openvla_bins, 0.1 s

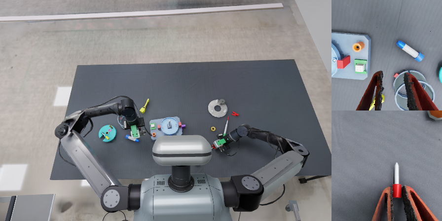R 319 240 1174, -56 55 62, -41 -83 38, 8. L -163 106 1019, 5 53 85, -98 20 -7, 23. Camera 1189, -2 -40 -92

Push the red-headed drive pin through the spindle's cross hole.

128 127 127 128 128 128 0 128 128 128 128 128 128 63
